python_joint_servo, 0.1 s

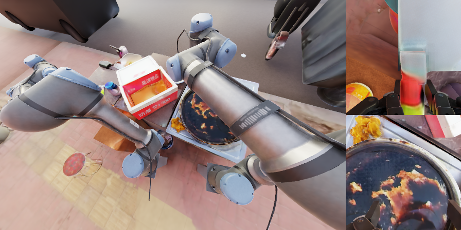R joints -51 -99 -89 -83 90 -67, 514 -9 276, -1 -1 -100, 97 26 -1, 87. L joints -24 -122 -72 -76 90 -40, 413 838 176, 0 0 -100, 97 25 0, 34. Camera 82 2 767, 38 15 -91, 17 -98 -9
right.servo_j([-0.889, -1.720, -1.555, -1.445, 1.574, -1.169])
right.gripper.move(0.087)
left.servo_j([-0.425, -2.136, -1.256, -1.327, 1.578, -0.694])
left.gripper.move(0.034)

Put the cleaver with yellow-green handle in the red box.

right.servo_j([-0.995, -1.615, -1.658, -1.442, 1.573, -1.159])
left.servo_j([-0.506, -2.023, -1.344, -1.353, 1.577, -0.845])
left.gripper.move(0.000)
